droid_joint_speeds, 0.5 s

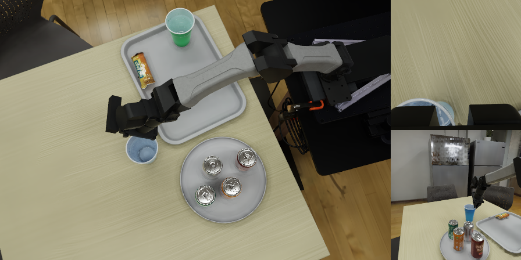R joints 5 147 123 -34 7 19, 584 41 105, 55 -8 -83, -26 -96 -8, 6. Camera 490 322 1104, -6 -25 -97, -97 25 -1

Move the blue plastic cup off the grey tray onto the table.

[0.00, -0.01, -0.03, 0.02, 0.00, 0.00, 0.94]
